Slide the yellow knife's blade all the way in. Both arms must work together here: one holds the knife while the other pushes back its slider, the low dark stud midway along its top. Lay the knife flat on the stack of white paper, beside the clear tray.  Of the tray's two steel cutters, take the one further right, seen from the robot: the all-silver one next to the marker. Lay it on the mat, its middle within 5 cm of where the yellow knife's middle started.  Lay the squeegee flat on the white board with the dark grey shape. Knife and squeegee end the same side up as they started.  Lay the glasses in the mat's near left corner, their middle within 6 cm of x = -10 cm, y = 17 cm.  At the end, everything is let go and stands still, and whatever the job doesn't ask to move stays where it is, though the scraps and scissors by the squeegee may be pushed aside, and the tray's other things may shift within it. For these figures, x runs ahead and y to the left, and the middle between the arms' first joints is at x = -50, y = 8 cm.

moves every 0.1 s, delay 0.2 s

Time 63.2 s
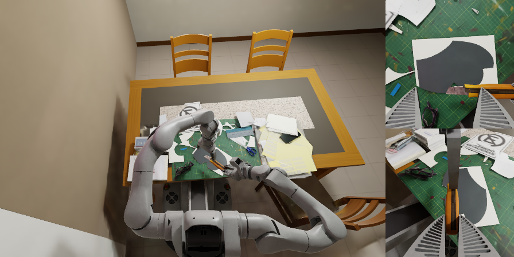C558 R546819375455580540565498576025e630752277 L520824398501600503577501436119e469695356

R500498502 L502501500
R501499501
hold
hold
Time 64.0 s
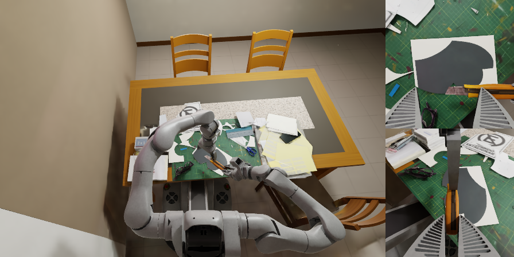C558 R546819375455580540565498576025e630754277 L521824398501600503577501436119e470695356

L510501490
L511499490
L511498491
L513498489
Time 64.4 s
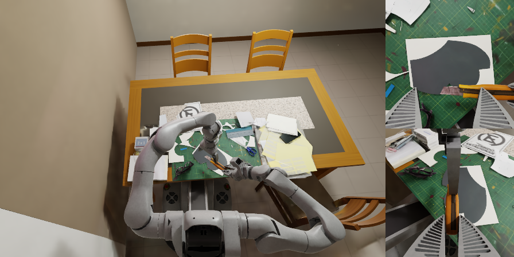C558 R546819375456580540565498576025e630754277 L523825396501600503577502437119e471696356

L514499487
L514499488
L513498488
R498499501 L513498488
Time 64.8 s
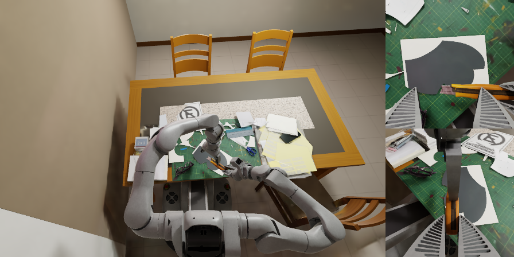C558 R546819375456580540565498576025e630754277 L527825393500600504577502437119e473695355

R498499501 L513499489
R498499501 L511499490
R498498501 L509499491
R497498501 L509499491
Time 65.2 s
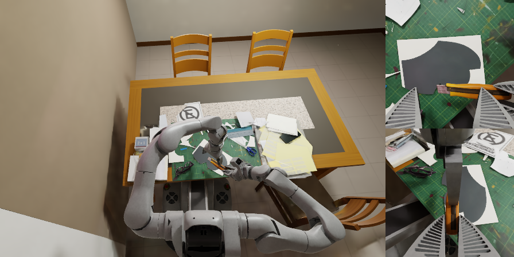C558 R547820375456581540565498576025e630754277 L529825391499600505577504436119e475694354

R497498501 L509499491
R497498501 L508499491
R497498501 L508499491
R497498501 L508499491
R497498501 L508498491
R497498501 L505492495499499497500
R497497501 L501487499501499496500
R498498501 L488477506504499494500
Re496510498 L474469517507498493500
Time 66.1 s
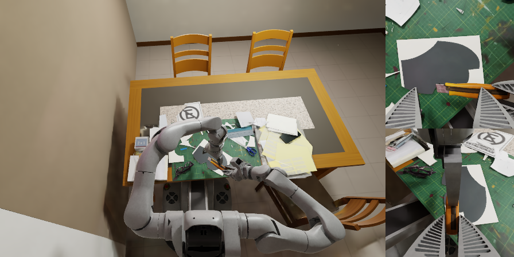C558 R546819375456580540565498576025e630754277 L530824390501600505577503437119e472692354

R493500500500501501490e496512503 L456474515506490495500
R486499500500502501490 L444484508503483498500e436481496
R471498500500504500490 L438490503502481499500e438486493
R462497501501505499490 L439493501501481499500
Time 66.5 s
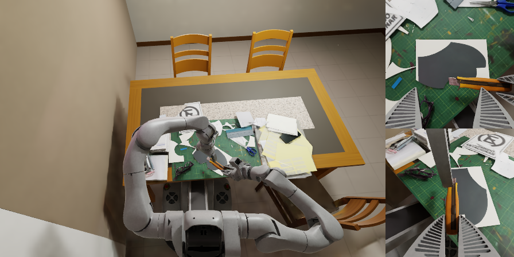C558 R544819375455580541566499575025e629757278 L517816394506599512582502443119e454682353

R454489509504506498490e485525549 L439492501502481499500
R448485514505507499490e467546554 L440491502502481498500
R436481513505506500490e452555559 L440491501502481498500
R429479512505506501490e467517572 L440491502502481499500
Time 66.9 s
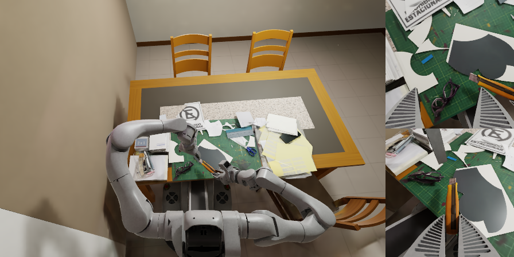C558 R530823371460581542573501569025e626761290 L491814394502599515594503466119e432678349

R427482510504504504490e488464587 L442491501502481499500
R452483512505506500490e503425590 L467493502501489498500
R457486517504508498490e484361630 L467493502501489498500e481491480
R470487517505510496490e464335636 L476496500501492499500e493488486
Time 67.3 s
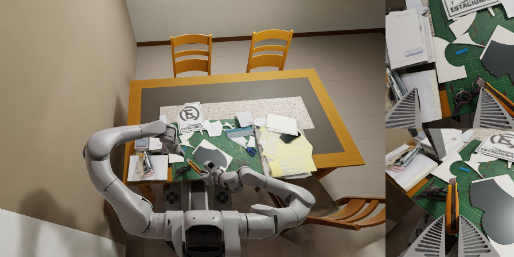C558 R508821370459580543575503566025e617768309 L468813395498599517599503490119e415676340

R467490520506513493490e416312649 L468491503502489499500
R471498524507517489490e371299643 L453492502502485499500
R480509534509520483490e343307621 L441492502502482499500
R491518552513523478490e329326587 L442491504503482498500
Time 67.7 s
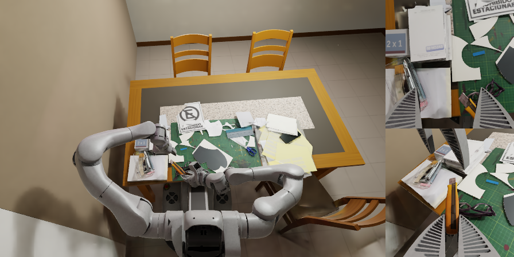C558 R481813363448576538573517566025e608753334 L453812394496598517600503505119e408675333

R493521566518525477490e328357550 L447491505503483499500e475505469
R480513568519524481490e337395516 L452492504503485499500e480505473
R462506555518520486490e355436492 L465491505502489499500
R445502534513515492490e379471477 L476493506502493499500
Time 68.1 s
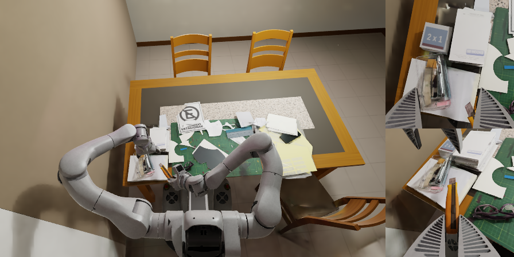C558 R466816362460582541583513554025e574723359 L429811394492598517596503529119e396677322

R454516511508507497490e421501478 L489496503501497499500
R471530498503500500490 L498498501
R494535497
R497527497
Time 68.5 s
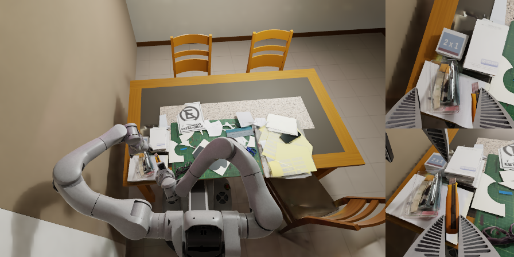C558 R451820373477579557592499539025e537712356 L421809395492598518593501538119e393679317

R499519498
R498515499
R498508500
R498503500
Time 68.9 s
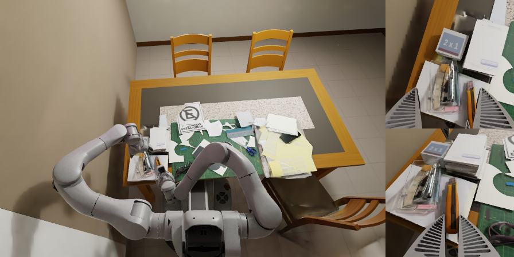C558 R451830373477579557592499538025e533719355 L421809395492598518593501538119e393679317

hold
hold
R499500500501498500517 L500499500500500500495
R499500500501498500517 L500499500500500500495
R500493500501499499516 L500500500500500500494
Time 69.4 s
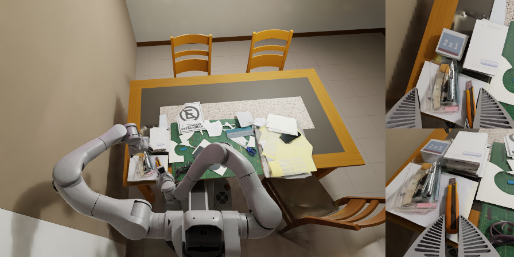C558 R450831373477579557592499539025e533720355 L421809395492598518593501537118e392679317

R500484499501500500505 L500500499500500500494
R502467498 L500500499500500500494
R506454499 L500500500500500500494
R524456513498494494500 L499501500500500500494
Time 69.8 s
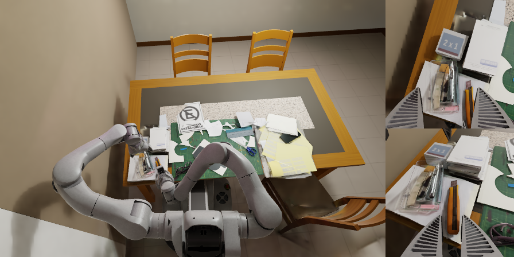C558 R449827372476578557592499540040e534716355 L421809395492598518593501537108e392679317

R541465525496488490500 L499501500500500500494
R555479538495484488500e562442503 L500500500500500500494
R560490541495482487500e558450496 L500500500500500500494
R565495543495482485500 L500500500500500500494
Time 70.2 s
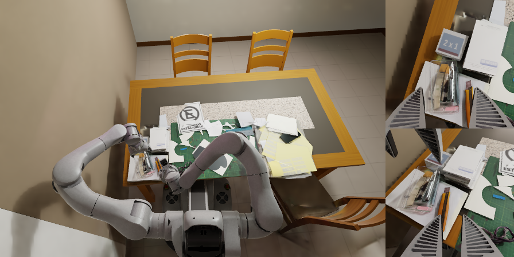C558 R459813376476583551586493551040e547700357 L421809395492598519593501537099e392679317

R562495544495482486500 L500500500500500500494
R562497544495482486500 L502508497501500501494
R562498542495482486500e529499498 L505516494502500501494
R563501541495482486500e524509502 L508524491503499501494
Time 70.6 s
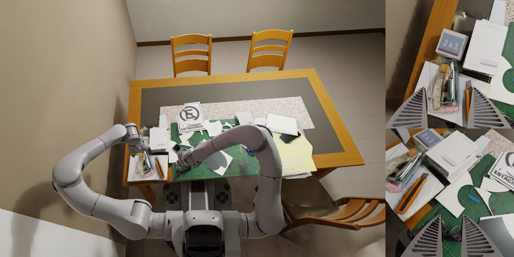C558 R482813392481591537566484574040e565687355 L421809395491598519593501537089e392679317

R564506538493483486500 L509527490503499501494
R564509537493483486500 L511528489503499500494
R562510537494483486500 L511529490503500500494
R561513535494483486500e503522507 L510526490503500500494
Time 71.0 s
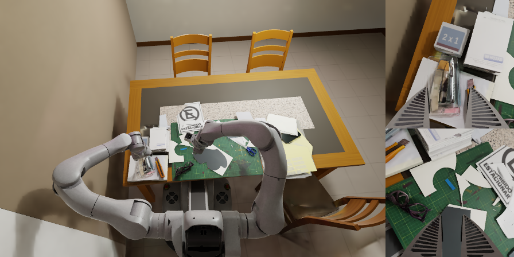C558 R505814408490596526539480590040e573688355 L423818392489597523593502537079e390683317

R558514535494483486500e501525508 L508523490502499500494
R559518533493484487500 L505513495501499500494
R557519534493482487500 L502505498500500500494
R553518535494481487500 L501500500500500500494
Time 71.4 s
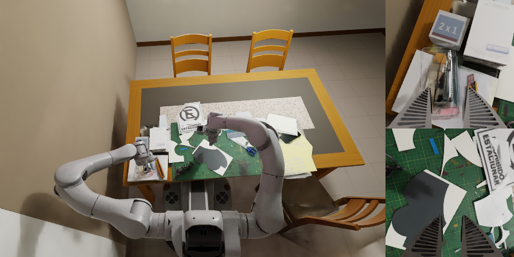C558 R530819423505598517510482598040e573695357 L426827389488596526593501538069e389688319

R552518535494482487500 L501499501501500500494e504494503
R547517530494484489500 L501499501501500500494e504494503
R541517526495485490500e498548505 L501498502501500500494
R529513518496489493500e499540502 L501499501500500500494
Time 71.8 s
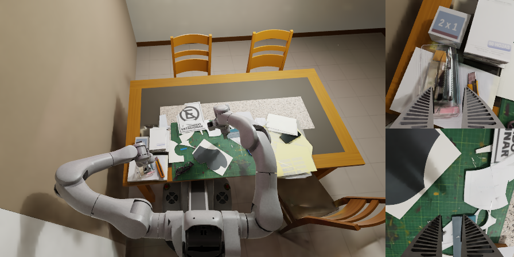C558 R552826437519597512483491598040e571707360 L426828388488596526593501537059e389688319

R519512509497494496500 L501500500500500500494
R511507505499497498500 L500501499500499500494
R503504500 L500501499500499500494
R502501499 L500501499499500500494
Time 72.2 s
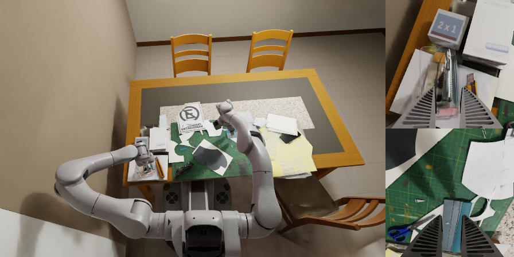C558 R563830444526596511469498595040e570720361 L426827389488596527593501537050e390687320

R502500500 L500501499499500500494
R502499501 L500500500500500500494
R502499501 L500500500500500500494
R502500500 L500500500500500500494
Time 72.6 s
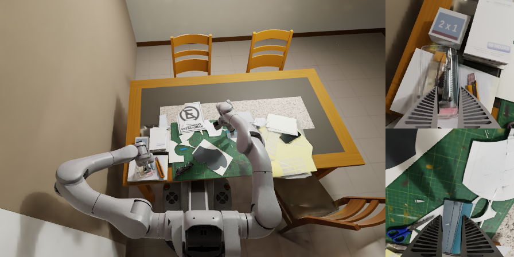C558 R563830444526596511469498595040e570721361 L426828388488596526592501538040e390686320

L500500501500500500494
L500499501500500500494
L500499500500500500494
L500500500500500500494
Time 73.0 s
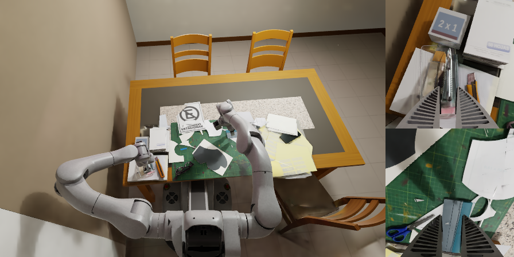C558 R563830444527596511468498595040e570721361 L426828388488596526592501538030e390687320

L500500500500500500494
L500500499500500500494
L500500500500500500495
hold
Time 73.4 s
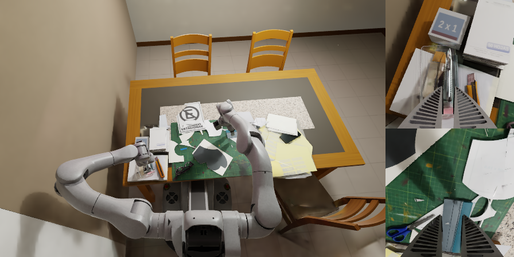C558 R563830444527596511468498595040e570721361 L426828388488596526592501538020e390686320

hold
hold
R500506500500500500540
R500512499500501500540
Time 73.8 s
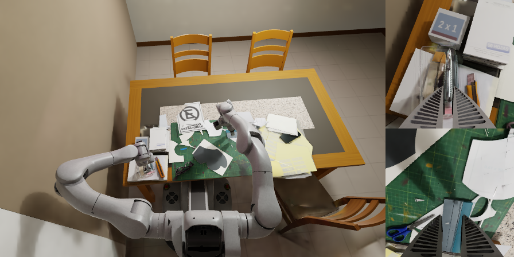C558 R563830444527596511468498595040e570721361 L426828388488596526592501538017e390686320

R500517499500501500540
R499518500500500500527
R499517500500500500516
R498516499500500500505
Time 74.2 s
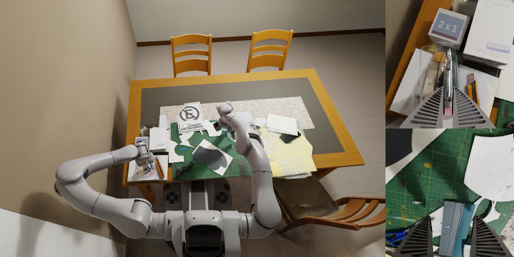C558 R564835444527596510470498595091e569725361 L426828388488596526592501538017e390686320

R498512499
R497508500
R498504501
R498502500
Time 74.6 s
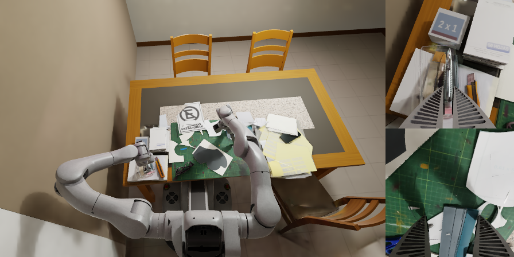C558 R564840444527596510470498595100e568730361 L426828388488596526592501538017e390686320

R498501499
R498501499
R498501499
R497501499
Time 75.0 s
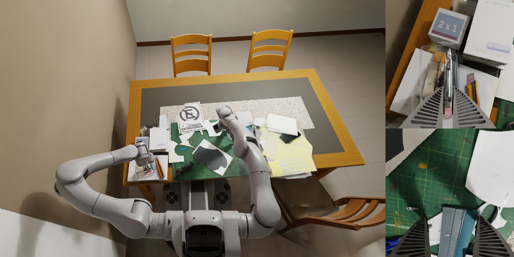C558 R564840444527596511470498595101e568731360 L426828388488596526592501538017e390686320

R497501500
R498501500
R498501499
R497501499
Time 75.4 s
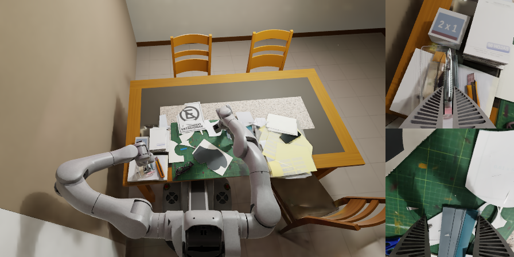C558 R564840444527596511470498595101e568731360 L426828388488596526592501538017e390686320

R497501499
R498501499
R498500499500500500495
R498499499500499500495
R498500500500500500491
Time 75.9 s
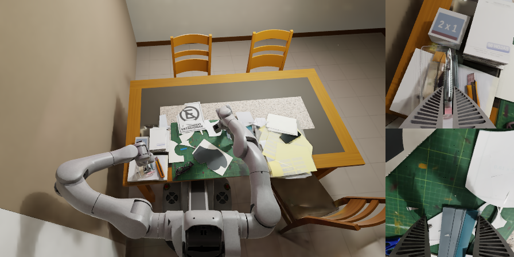C558 R564840444527596511470498595100e568731360 L426828388488596526592501538017e390686320

R499500500499500501491e499503500
R499501499499500501491
R496501498500500500491
R497501498500500500491
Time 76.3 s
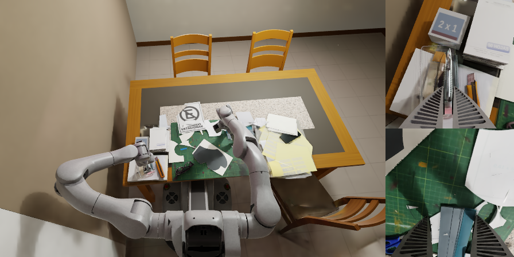C558 R565840445527596511469498595088e568731360 L426828388488596526592501538017e390686320

R498501498499500501491
R498501498499500501491
R499501498499500501491
R499501498499500501491
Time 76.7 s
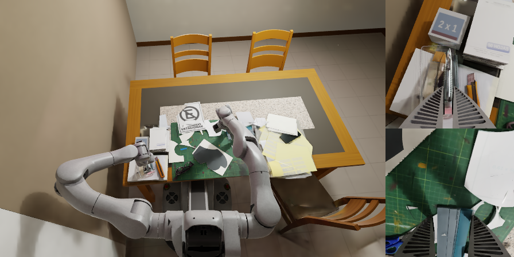C558 R564840445528595511469498595075e568730361 L426828388488596526592501538017e390686320

R499501498499500501491
R499502498499500500491
R499502498499500500495
R499502498499500501495
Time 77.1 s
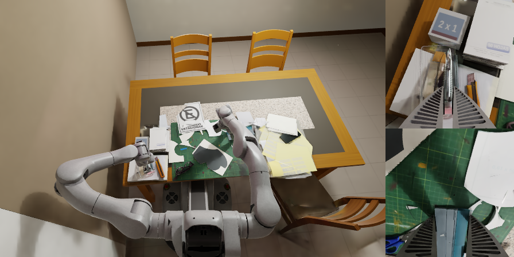C558 R564840445528595511469498595066e568730361 L426828388488596526592501538017e390686320

R499502498499500501495
R499502498500500500506
R499502498
R499501498
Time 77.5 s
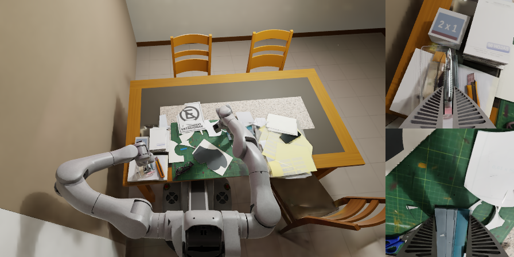C558 R564840445528595511469498595066e568731360 L426828388488596526592501538017e390686320

R499501498
R499502498e501506499
R499502498e501506499
R503502498
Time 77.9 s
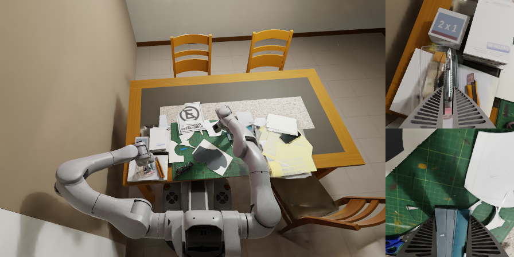C558 R563840445528595512469498595066e568730361 L426828388488596526592501538017e390686320

R503501499
R503501498
R502501498
R502501498
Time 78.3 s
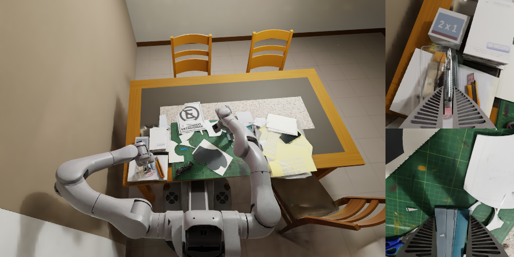C558 R563840445527596512469497595066e568730360 L426828388488596526592501538017e390686320

R502501498
R502501498
R502493497 L500503500501500500500
R502485496 L499506500503500501500
R493471491500503500500 L500508501504500501500
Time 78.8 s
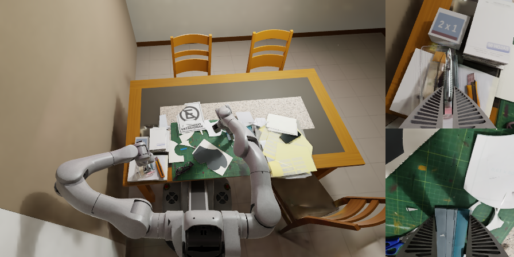C558 R563840444527596511469498595066e568729361 L426828388488596526592501538017e390687320

R485460489501505501500 L501508501503500501500
R467470481501510501500 L500508500502500501500
R452484475502515500500 L500508500502500501500
R444494469501516500500 L501507500
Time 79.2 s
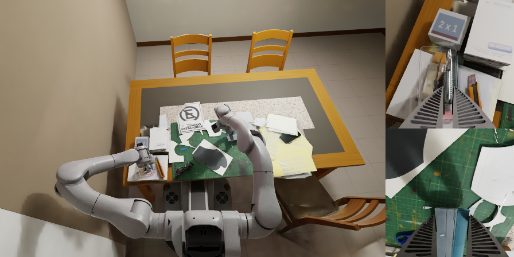C558 R560831438528596508475499597066e569718361 L426831389487594530592501538017e390689321

R443496468500515500500 L501508499502500500500
R444497468500515500500 L500507500
R442499467501516500500 L501507499502500500500
R443499466501516500500 L501506500
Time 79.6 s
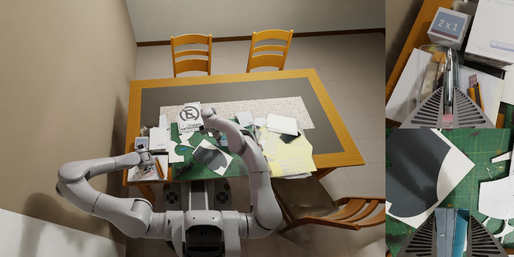C558 R540828426529596502497499600066e557716361 L426833389486594532592501538017e390691322

R443499465500515500500 L501506499
R452506472500512501500e463535486 L500504501
R460515478500509501500e468541483 L500502502
R483523487499506500500 L500500503
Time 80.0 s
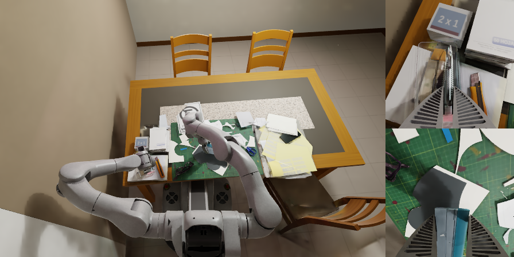C558 R519828414530595496519498598066e542724358 L426836388486593533592501538017e389692323

R490525495 L500500503
R495520499 L500501503
R497515499 L500501503
R497508499 L500501502
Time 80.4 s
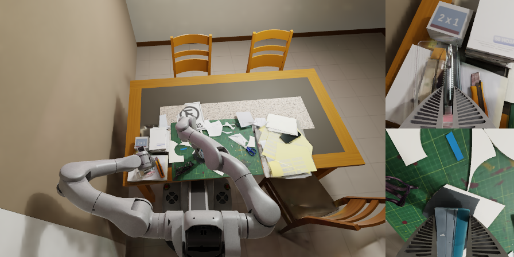C558 R513836410529595494525498597066e533737352 L426837388486593533592501538017e389693323

R497503499
R497500500e501497502
R498500501e502495503
R498499502e502494503
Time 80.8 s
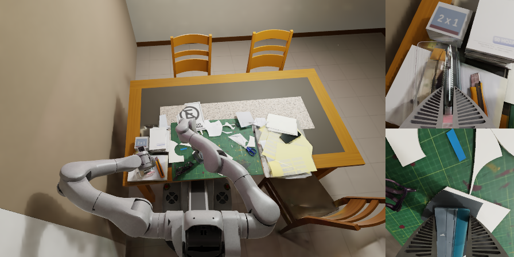C558 R513839409529595494525499597066e532742350 L426837389486593533592500538016e390693323

R499498504
R499499502
R498501498e502495503
Re503493504
